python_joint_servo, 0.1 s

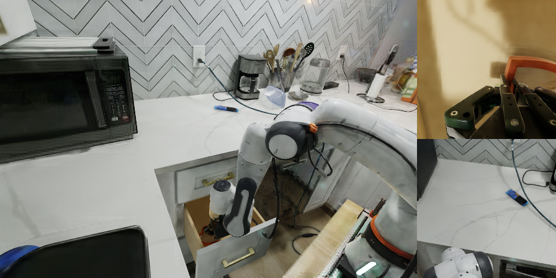R joints 19 71 -1 -106 -13 178 47, 478 171 -444, 0 -2 -100, 26 96 -2, 7. Camera 87 610 477, 63 -56 -54, -63 -78 6
arm.servo_j([0.330, 1.246, -0.010, -1.848, -0.232, 3.104, 0.812])
arm.gripper.move(0.007)

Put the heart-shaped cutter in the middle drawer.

arm.servo_j([0.306, 1.260, 0.010, -1.838, -0.232, 3.102, 0.782])
arm.gripper.move(0.000)
